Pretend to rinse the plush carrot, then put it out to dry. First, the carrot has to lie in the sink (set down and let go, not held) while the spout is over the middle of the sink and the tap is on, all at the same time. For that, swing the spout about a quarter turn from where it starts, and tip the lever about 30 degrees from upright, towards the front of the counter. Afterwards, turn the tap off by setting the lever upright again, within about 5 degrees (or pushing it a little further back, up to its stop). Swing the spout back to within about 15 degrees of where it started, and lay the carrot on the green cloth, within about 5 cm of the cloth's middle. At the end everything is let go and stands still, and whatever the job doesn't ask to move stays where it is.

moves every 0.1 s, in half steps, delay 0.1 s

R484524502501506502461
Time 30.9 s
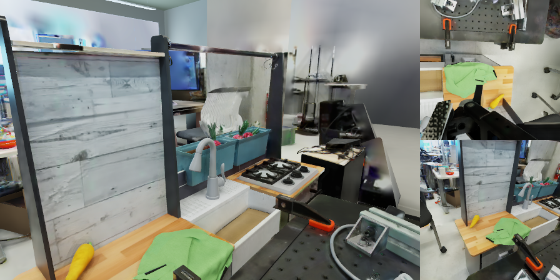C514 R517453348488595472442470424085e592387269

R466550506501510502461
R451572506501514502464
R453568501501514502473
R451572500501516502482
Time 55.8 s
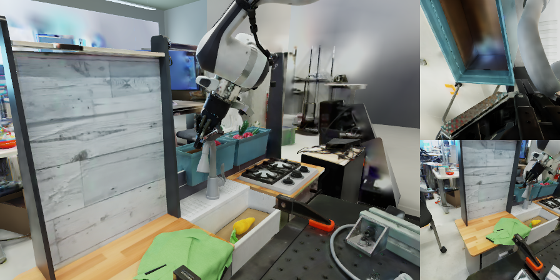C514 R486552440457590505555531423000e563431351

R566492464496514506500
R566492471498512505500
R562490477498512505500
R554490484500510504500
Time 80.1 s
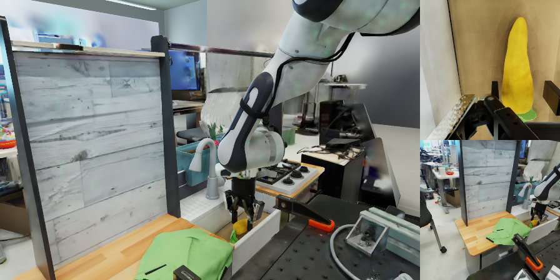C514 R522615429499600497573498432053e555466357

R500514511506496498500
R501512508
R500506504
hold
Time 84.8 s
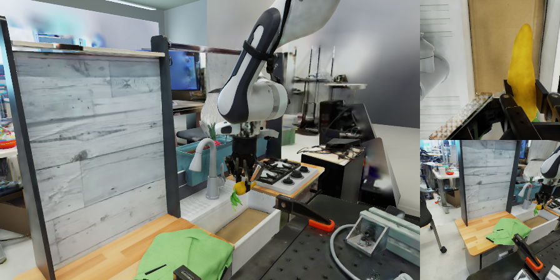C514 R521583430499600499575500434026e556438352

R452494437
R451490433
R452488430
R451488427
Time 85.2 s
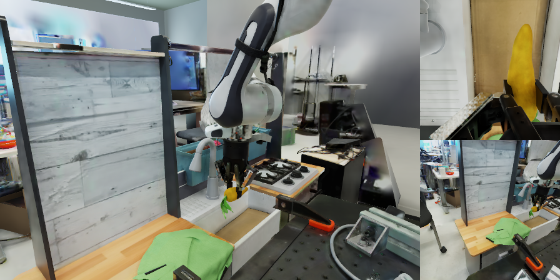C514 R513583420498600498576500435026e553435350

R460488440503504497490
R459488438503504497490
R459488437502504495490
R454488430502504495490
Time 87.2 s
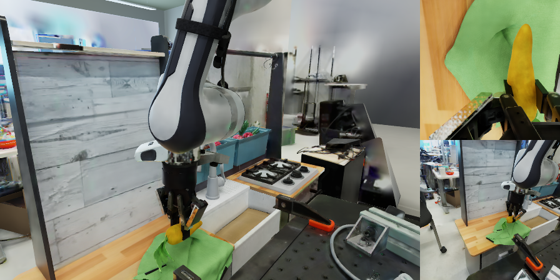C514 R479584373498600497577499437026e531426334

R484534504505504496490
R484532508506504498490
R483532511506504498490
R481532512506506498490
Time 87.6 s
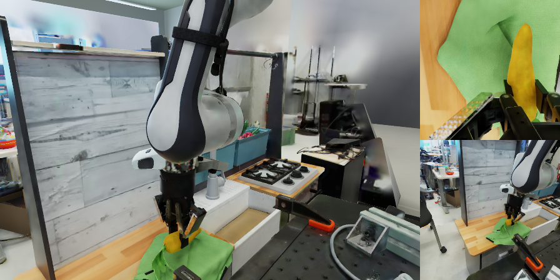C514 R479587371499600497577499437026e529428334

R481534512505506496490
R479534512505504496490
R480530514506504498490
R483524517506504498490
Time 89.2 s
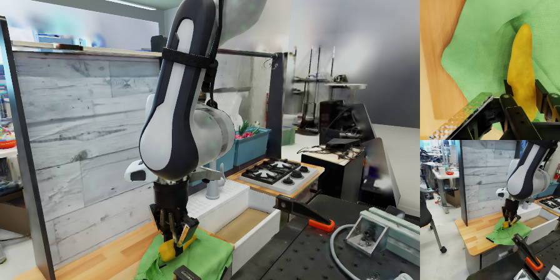C514 R476593372500600500576500435026e525434333

R503496497
R501496497
R501496497
R501496497
R501496497
R501494497498500501540
R501494497498500501540
R501492497498500501540
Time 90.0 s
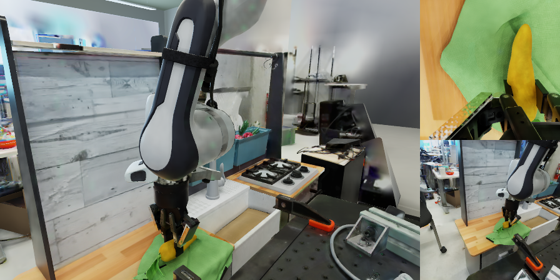C514 R476593372500600500576500435026e525434333

R500492496499500503540
R502454493499500503540
R505418490499500503534
R513382482498500501526
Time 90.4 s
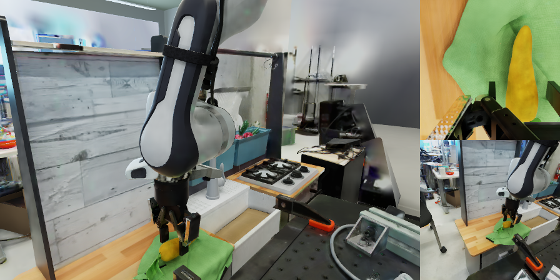C514 R476592373500600500576500435059e525433333

R521358477500498500518
R532344466500498500510
R540342459
R536386460
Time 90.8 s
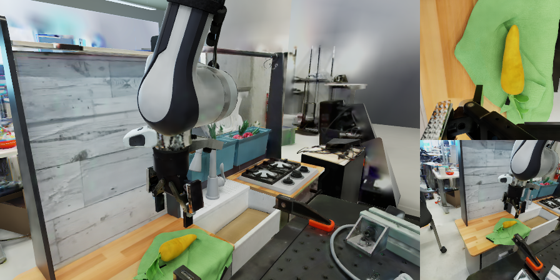C514 R477573372500600500576500435085e532419328

R528430468
R519472476
R508496482
R501504487
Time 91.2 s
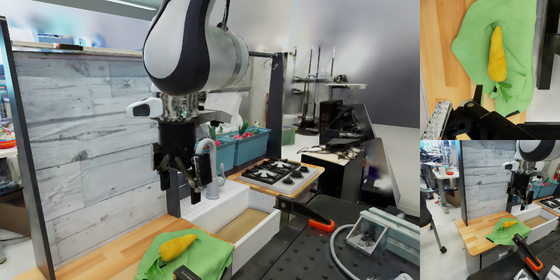C514 R481561369501600501576500435085e538408321

R495504493
R492500497
R494500500
R494500502
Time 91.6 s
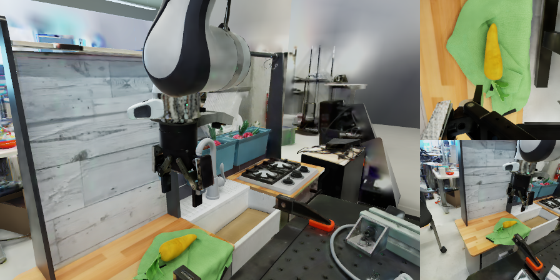C514 R481561368501600499576499435085e538408321

R497500503
hold
hold
hold
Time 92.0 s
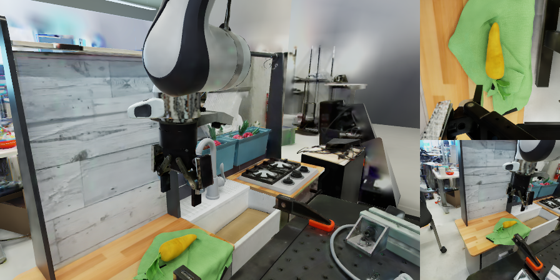C514 R481561368500600500576500435085e538408321

hold
hold
hold
hold
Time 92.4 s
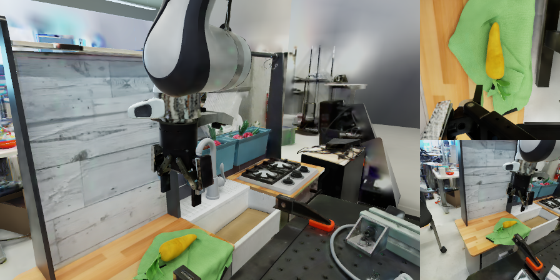C514 R481561368500600500576500435085e538408321

hold
hold
hold
hold
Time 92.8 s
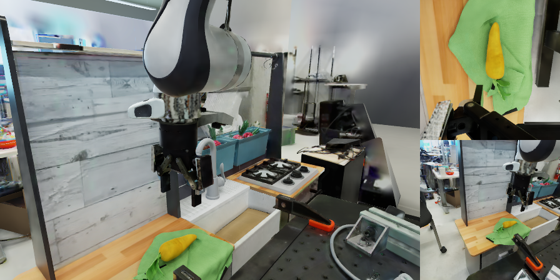C514 R481561368500600500576500435085e538408321

hold
hold
hold
hold
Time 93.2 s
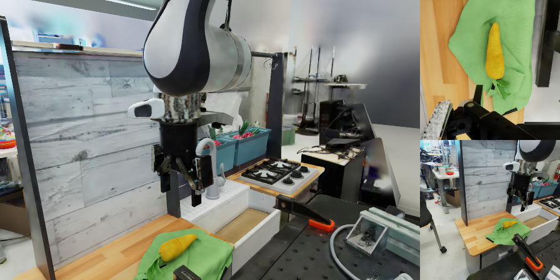C514 R481561368500600500576500435085e538408321

done
